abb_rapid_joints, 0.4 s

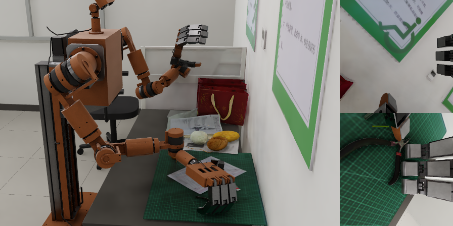R joints 122 -90 -111 -60 -79 71 81, 572 -453 5, -2 9 -100, 24 97 8, 18, tips -137 -58 125, -122 -83 116, -95 -106 115, -72 -131 106. L joints -113 -96 -158 96 -127 -122 -66, 460 401 409, 93 2 -38, 38 -2 92, 121, tips -131 38 143, -217 178 107, -191 209 105, -162 233 93. Camera 517 -1776 866, -10 93 -34, 99 10 0
T_ROB_R: MoveAbsJ [122.2,-89.8,-110.8,-60.0,-78.7,70.7,81.0], vmax, fine, tool0;
T_ROB_R: g_MoveTo 18.0;
T_ROB_R: Set_thumb [-136.9,-58.4,124.6];
T_ROB_R: Set_index [-122.4,-83.3,116.5];
T_ROB_R: Set_middle [-95.1,-106.4,115.5];
T_ROB_R: Set_ring [-72.3,-131.0,106.0];
T_ROB_L: MoveAbsJ [-112.9,-95.7,-157.5,95.8,-126.7,-121.6,-66.2], vmax, fine, tool0;
T_ROB_L: g_MoveTo 121.0;
T_ROB_L: Set_thumb [-131.3,38.1,143.2];
T_ROB_L: Set_index [-216.8,178.3,106.5];
T_ROB_L: Set_middle [-191.2,208.6,104.9];
T_ROB_L: Set_ring [-161.8,233.2,93.0];

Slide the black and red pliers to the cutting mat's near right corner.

T_ROB_R: MoveAbsJ [117.6,-87.1,-110.2,-66.3,-78.2,69.5,79.6], vmax, fine, tool0;
T_ROB_R: g_MoveTo 17.2;
T_ROB_R: Set_thumb [-136.9,-58.7,124.3];
T_ROB_R: Set_index [-122.8,-83.6,116.5];
T_ROB_R: Set_middle [-95.3,-106.5,115.2];
T_ROB_R: Set_ring [-72.2,-130.9,105.9];
T_ROB_L: MoveAbsJ [-113.1,-95.2,-157.6,95.5,-126.8,-121.6,-66.3], vmax, fine, tool0;
T_ROB_L: Set_thumb [-131.5,37.7,143.3];
T_ROB_L: Set_index [-216.1,177.8,107.2];
T_ROB_L: Set_middle [-190.6,208.1,105.5];
T_ROB_L: Set_ring [-161.6,233.1,93.2];
